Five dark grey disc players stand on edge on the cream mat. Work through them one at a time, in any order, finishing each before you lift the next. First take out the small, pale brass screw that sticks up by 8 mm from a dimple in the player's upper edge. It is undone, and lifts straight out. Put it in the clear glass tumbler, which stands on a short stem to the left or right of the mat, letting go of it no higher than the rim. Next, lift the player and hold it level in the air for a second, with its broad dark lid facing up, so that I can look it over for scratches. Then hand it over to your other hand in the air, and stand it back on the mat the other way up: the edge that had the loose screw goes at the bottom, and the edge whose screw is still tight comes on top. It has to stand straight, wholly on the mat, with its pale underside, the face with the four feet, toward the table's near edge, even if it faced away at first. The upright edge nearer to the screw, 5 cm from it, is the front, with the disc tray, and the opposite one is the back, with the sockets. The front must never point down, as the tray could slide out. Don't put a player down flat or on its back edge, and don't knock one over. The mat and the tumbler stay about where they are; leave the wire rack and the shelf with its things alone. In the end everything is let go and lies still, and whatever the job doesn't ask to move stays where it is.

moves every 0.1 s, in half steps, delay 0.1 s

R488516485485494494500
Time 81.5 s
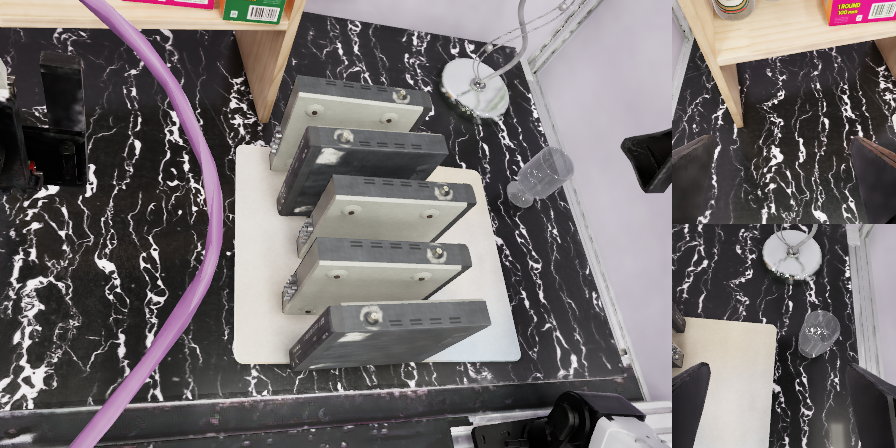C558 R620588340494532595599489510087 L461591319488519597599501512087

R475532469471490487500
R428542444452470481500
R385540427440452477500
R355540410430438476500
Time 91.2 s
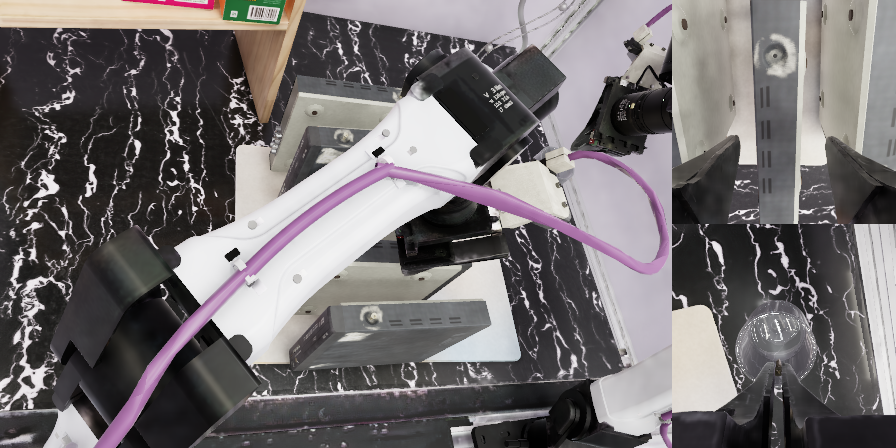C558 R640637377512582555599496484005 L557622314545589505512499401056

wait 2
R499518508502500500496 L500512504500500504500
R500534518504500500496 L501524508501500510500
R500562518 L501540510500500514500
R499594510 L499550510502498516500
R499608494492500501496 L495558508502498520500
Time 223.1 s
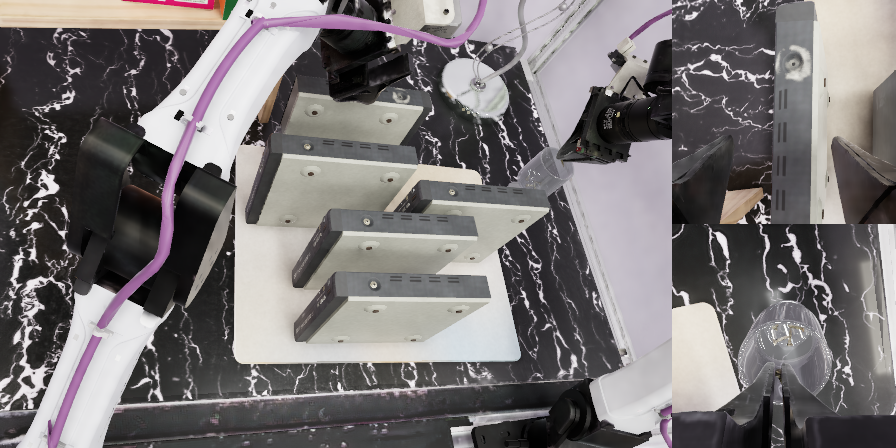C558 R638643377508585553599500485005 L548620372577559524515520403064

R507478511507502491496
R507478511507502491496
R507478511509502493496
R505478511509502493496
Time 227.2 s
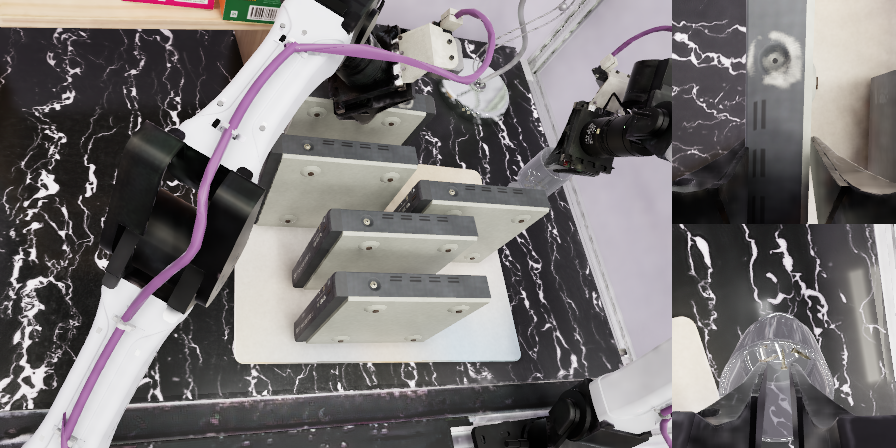C558 R639652377512583555599496485015 L551634370569570521513517402034

R481386468506482505500 L492496499510496501467
R469360448517468506500 L493494493508494501467
R444344409530446499500 L491494487506494501467
R424332389541430492500 L492492481504494500490
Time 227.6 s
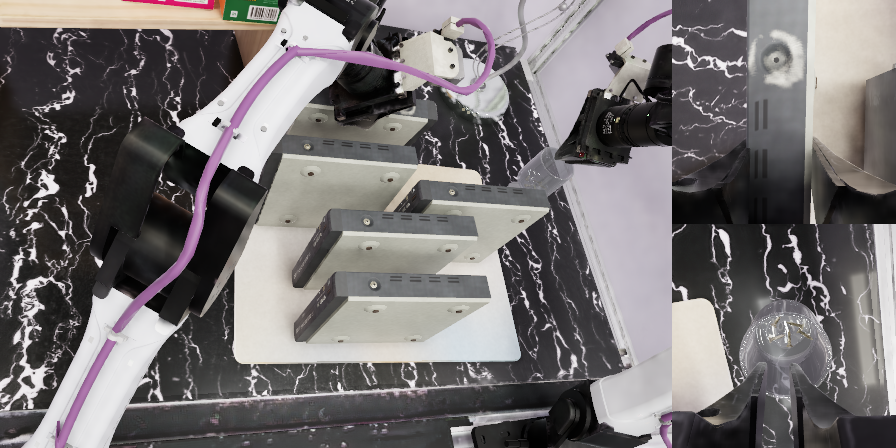C558 R637639374507581558600497493015 L552635369569569522512519403033

R408348371549414479506 L492480483506494499490
R398366368554404468506 L495466487506496497490
R395408360551398455528 L499436494511498493490
R399436356552398447525 L502408500515498490490
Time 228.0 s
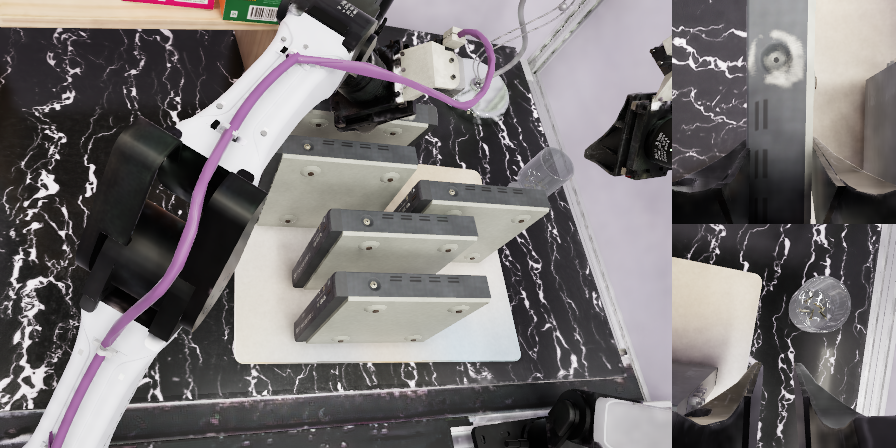C558 R624615356488562578594483528024 L552635367569568524512522403033

R415464374543414452540 L504382500520498486490
R431478394536430462526 L504358502524498483490
R457488435523454476536 L504328502532498479490
R476500463509474487520 L504300502541498474490
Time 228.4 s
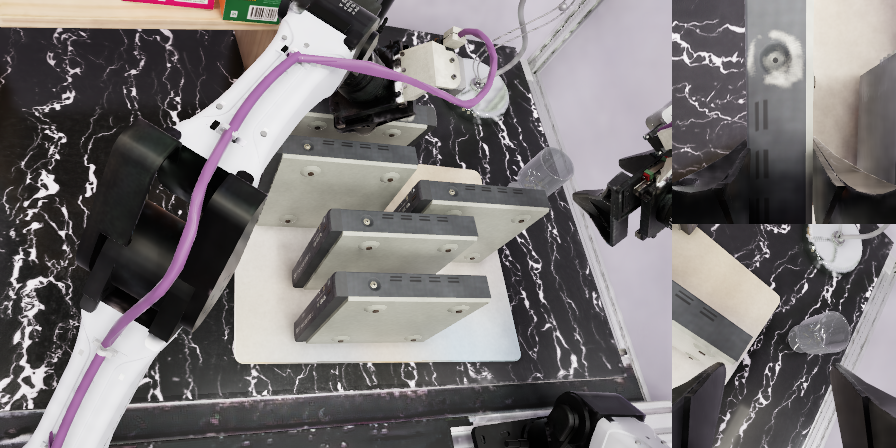C558 R612606336467545583570452553071 L551635366568570523513520403033

R488510485501486494513 L504264502559502474490
R491510489496492498500 L504228498577506474490
R493506489496494500500 L507190473597516475490
R493502489498494502500 L512172445613526478490
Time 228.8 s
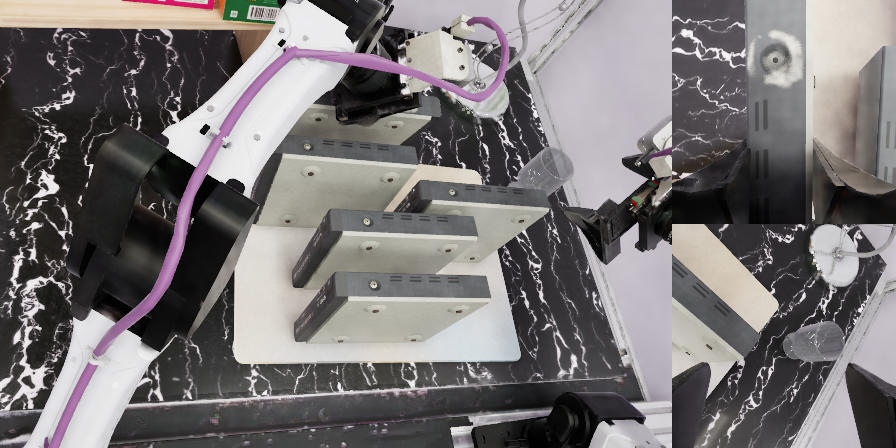C558 R611606334464544582564447556087 L550626365567569528514526404033

R493502489 L519182401621542475490
R495502491 L526200372624556473490
R497500494 L519242349622568469490
L512270336621576465490
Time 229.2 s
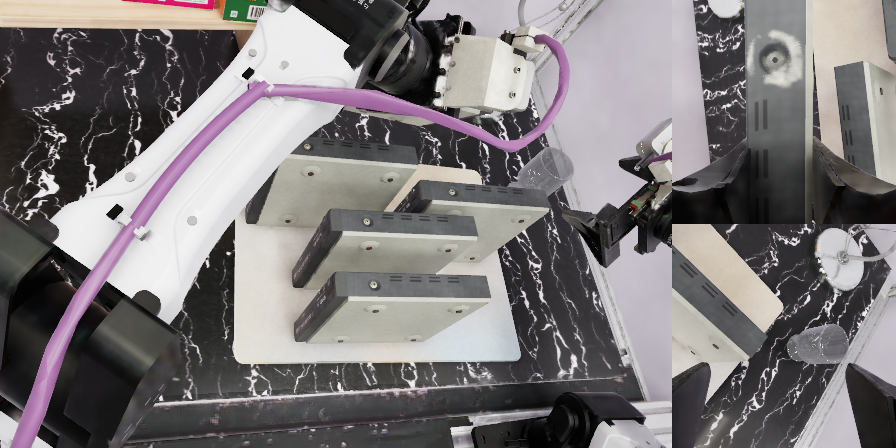C558 R610606333462545581563448558087 L551599348575556536497557418033

L500308317615582460490
L492330298611586456490
R498498502502500500500 L487352285608588450490
R494496501502496500500 L485364275605590443490
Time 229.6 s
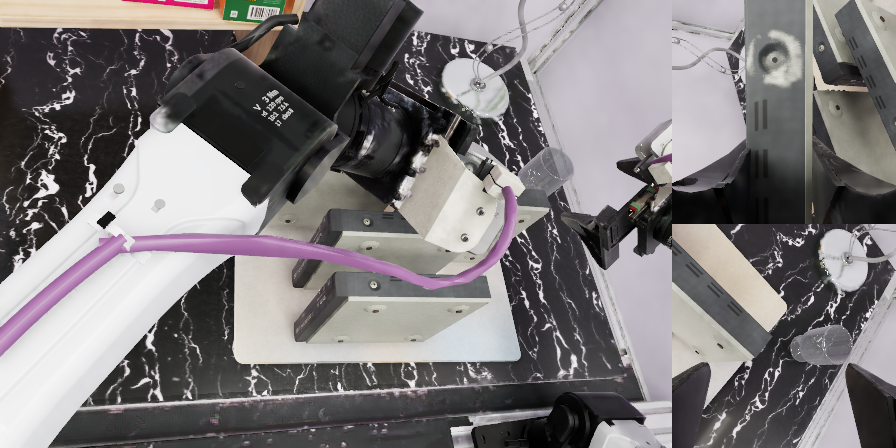C558 R609607333461545580562449559087 L548592321588543521477577440033

R467488492512476501500 L479380274600588437490
R439482485522456502500 L474392276596588434490
R400474459540426500500 L467406287590584431490
R368466437556404500500 L460418294586580433490
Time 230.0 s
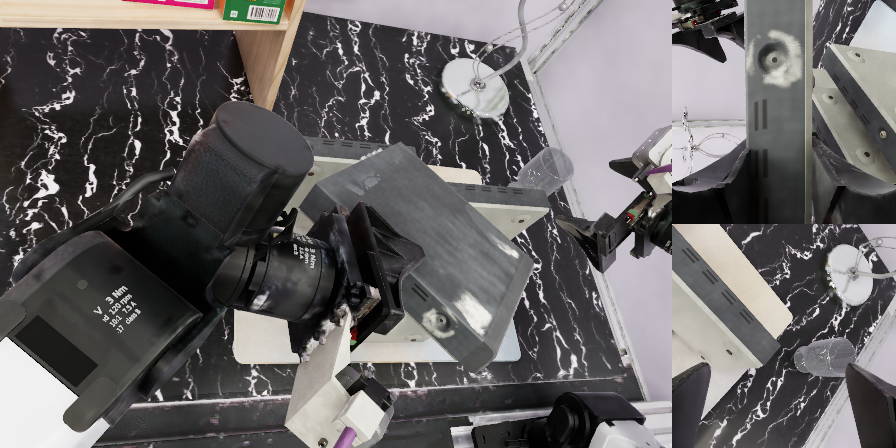C558 R605607331453542577556447564087 L543593290597526496474591467033

R355456414572390500500 L461422321575570436490
R354448403582386501500 L461426343569562441490
R365446397590388504500 L465438365554556450490
R375446392596390507500 L465458379541552456490
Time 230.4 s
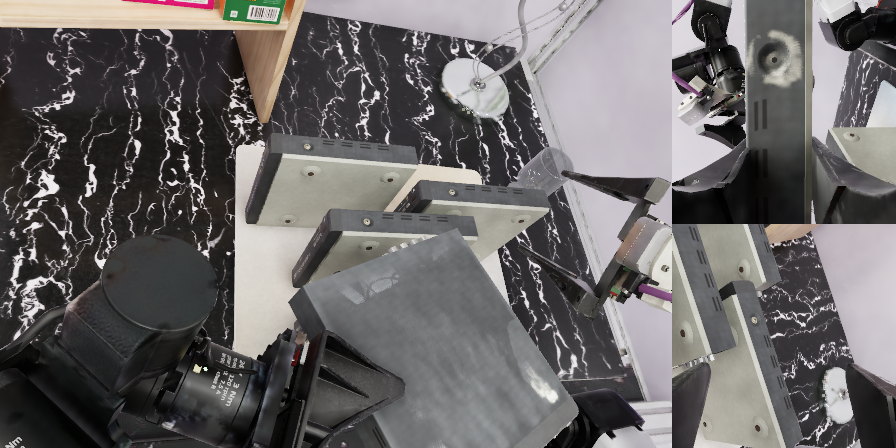C558 R586604318418522552522427565087 L538594266595510471485598487033

R390444385603396513500 L464476389530548465490
R402442381606400520500 L463488395521546472490
R418454384598410525500 L471484418519536478490
R429464392587418528500 L476478441516526482490
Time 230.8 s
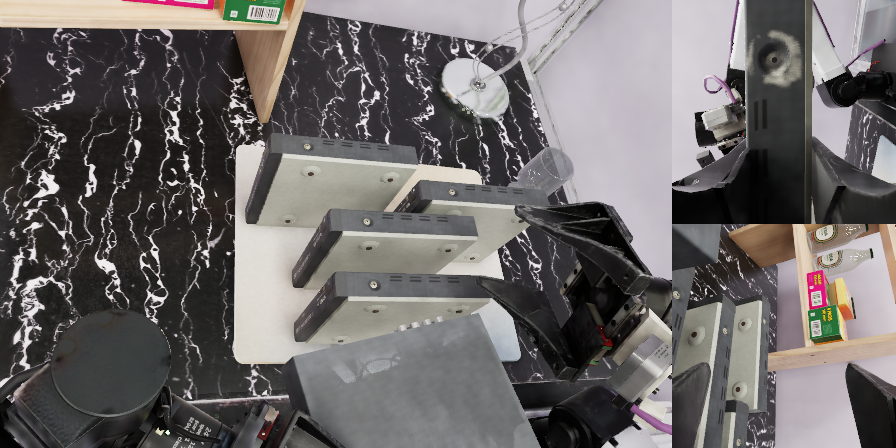C558 R568600301400504507498406533087 L534600251588504454490599488033

R450476420564442523500 L486466464520516480490
R465488448540460517500 L490462481520508480490
R480492478523480511500 L491458487523506478490
R491494493513492506500 L493456489525506477490
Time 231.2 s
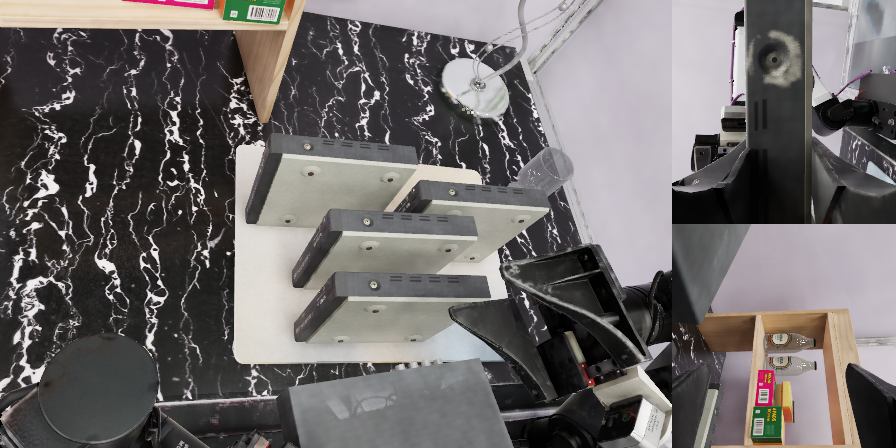C558 R561598289403497475502400504087 L532602247585503447488598486033

R494500501506498503500 L493454489527506475490
R496504504 L493454489529504475490
R496506504 L493456489527504477490
R494508503 L495462491522502480490
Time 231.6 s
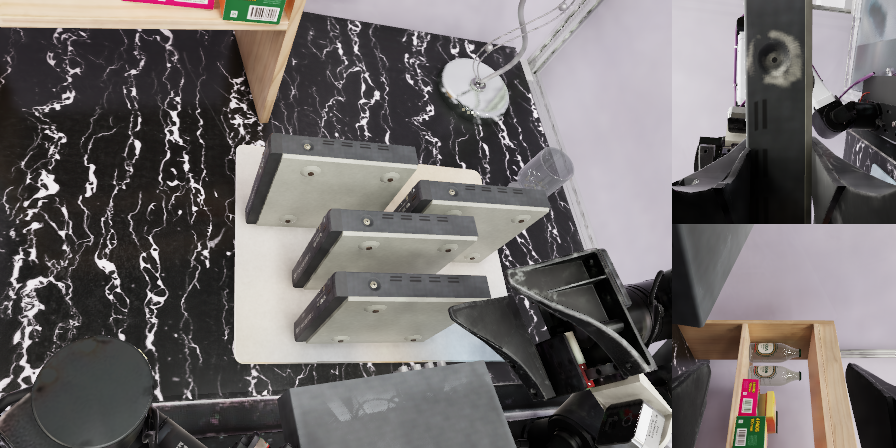C558 R560596288404496473504400499087 L532600246584502446490599488033

R495508506 L496466496520502482490
R495508506 L498472500516500486490
R497506508 L500478500511498489490
R500502504 L500484502507498495490
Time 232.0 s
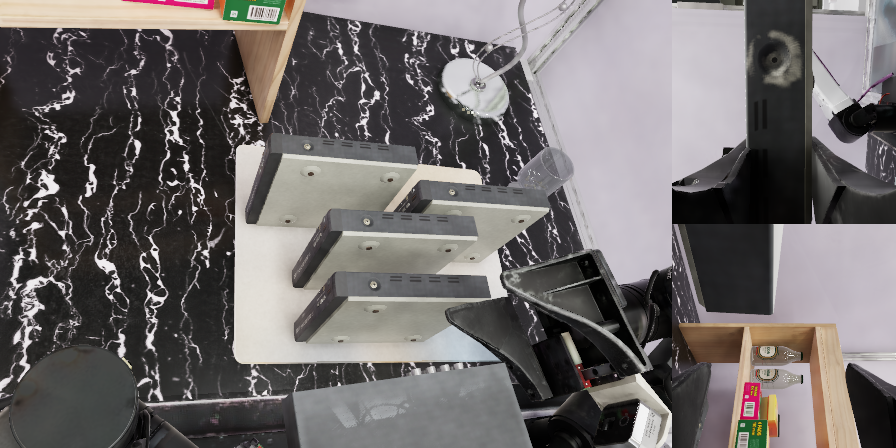C558 R560597288404496471504400500087 L531597245583500444496600495033

L502492504
L502496504
L502498504
L502498504
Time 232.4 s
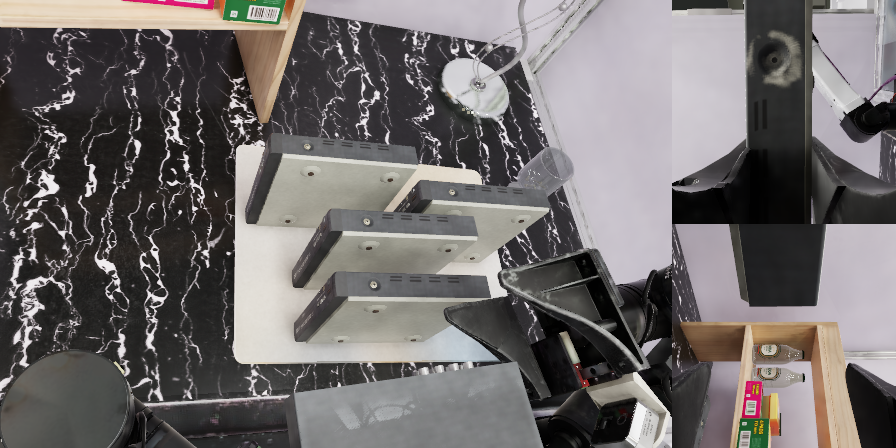C558 R560597288404496472504400500087 L531596244583500444499600499033

L502500504
L502504504
L502506504
L502506504
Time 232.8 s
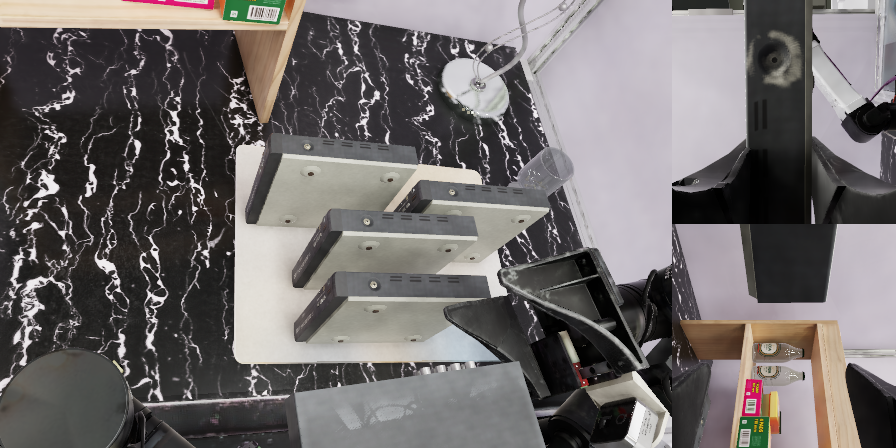C558 R560597288404496473504400500087 L531595244583500444498600498033

L502504502
hold
hold
hold
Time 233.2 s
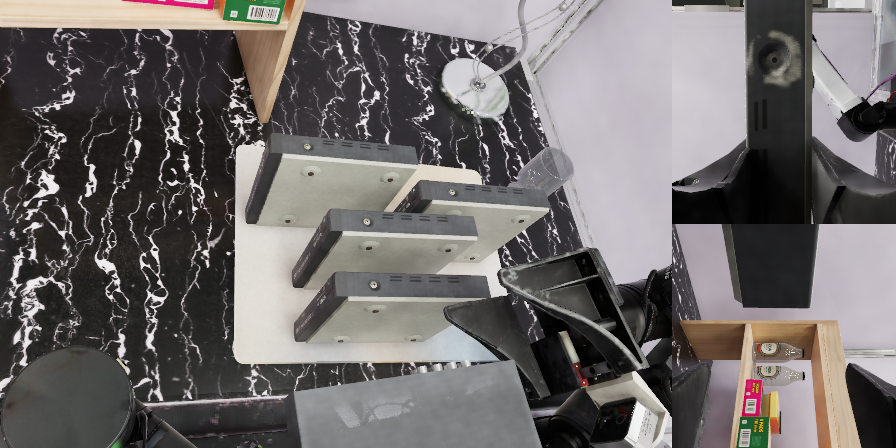C558 R560597288404496473504400500087 L531596245583500445497600497033

hold
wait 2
R497500473500486500500
R494500449502470500500
R492502411502450500500
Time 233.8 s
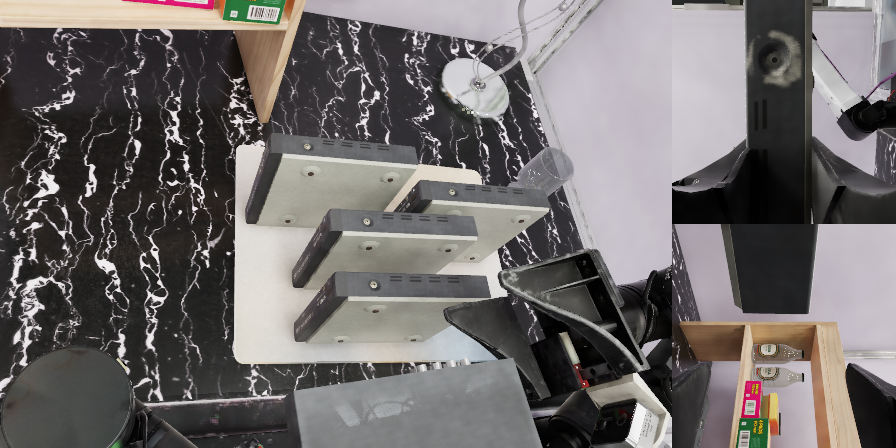C558 R559597287404496471504400500087 L531596245584500445497600497033

R493504384500438500500
R499506367500428500493
R509508364500426500493
R518512377498432498479
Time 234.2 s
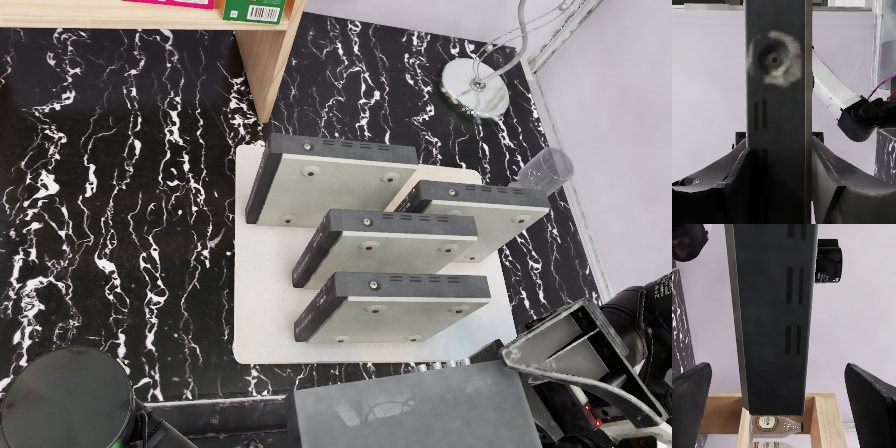C558 R558597270418496444504400500083 L531596245584500445497600497033

R522514388498436498484
R521514416498450498489
R517512437498462496500
R512510467498478496460
